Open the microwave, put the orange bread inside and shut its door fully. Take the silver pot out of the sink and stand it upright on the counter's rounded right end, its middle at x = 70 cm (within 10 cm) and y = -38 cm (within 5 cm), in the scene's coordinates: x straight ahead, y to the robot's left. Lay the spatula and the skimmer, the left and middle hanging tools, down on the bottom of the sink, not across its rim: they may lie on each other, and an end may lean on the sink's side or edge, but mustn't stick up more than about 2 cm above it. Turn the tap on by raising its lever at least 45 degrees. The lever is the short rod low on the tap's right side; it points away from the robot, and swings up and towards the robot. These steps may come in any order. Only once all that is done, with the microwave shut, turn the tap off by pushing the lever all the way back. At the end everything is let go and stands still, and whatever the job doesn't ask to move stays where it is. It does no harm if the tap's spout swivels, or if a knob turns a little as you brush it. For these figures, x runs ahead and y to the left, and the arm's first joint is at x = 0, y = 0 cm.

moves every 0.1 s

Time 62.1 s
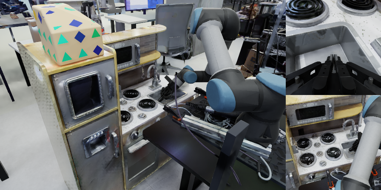C531 R530684533433571479465495594004

R500498500500500500517
R500484500500500500517
R500471500500500500517
R503448503500502499500
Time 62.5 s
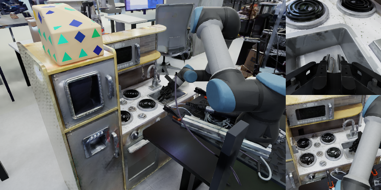C531 R530683533433571479465495594020

R506429505499503498500
R524422519497512492492
R541421532495520487492
R558428547492528482484
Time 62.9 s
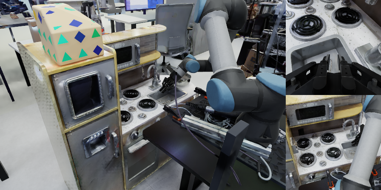C531 R534665537435574482473499596017

R570435558490535479484
R557444565483536489487
R540450569478536499488
R514459564475531513495
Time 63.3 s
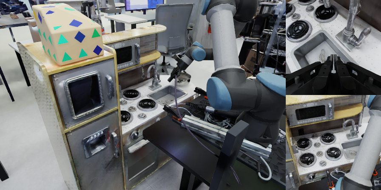C531 R548651551440579490501513599003

R492466557474527523500
R482476545477520525500
R479483535481515524500
R483489525486511518500
